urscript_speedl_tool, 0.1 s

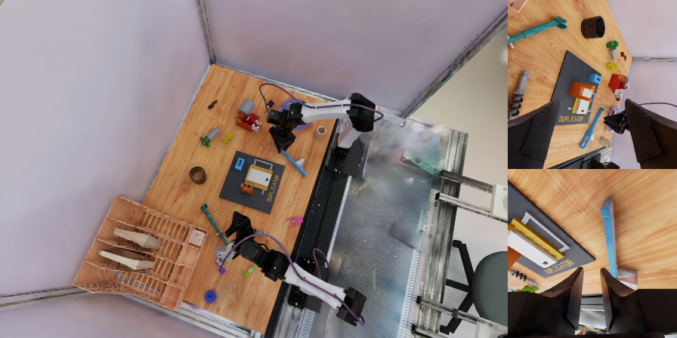R 125 1274 498, -24 96 -14, 84 28 47, 25. L -65 1132 142, -66 48 58, -9 -82 57, 84. Camera 1349, 0 95 30, 100 0 0

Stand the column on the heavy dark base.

speedl(in_tool([-0.043, 0.016, 0.025, -0.29, -0.12, -0.20]), a=5) # right
rq_move(180) # right
speedl(in_tool([0.000, 0.000, 0.000, 0.00, 0.00, 0.00]), a=5) # left
rq_move(0) # left
